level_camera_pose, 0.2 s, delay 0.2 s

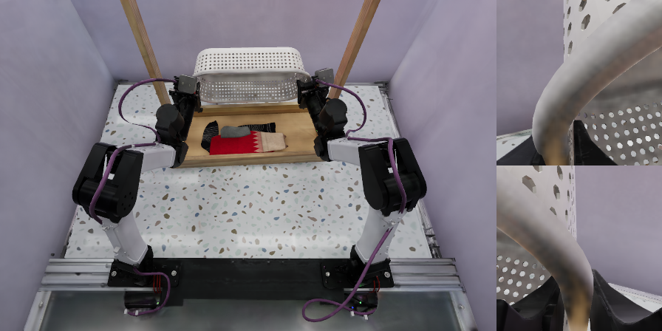R 173 634 653, -28 -20 94, 96 -8 27, 13. L -162 629 635, 19 -22 96, 98 11 -17, 13. Camera 859, 0 88 48, 100 0 0
R543659413472480594596492527013 L459657409519478596598511483013

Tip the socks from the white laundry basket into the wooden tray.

R543652412472470591596489525000 L459651407517469594598512486000
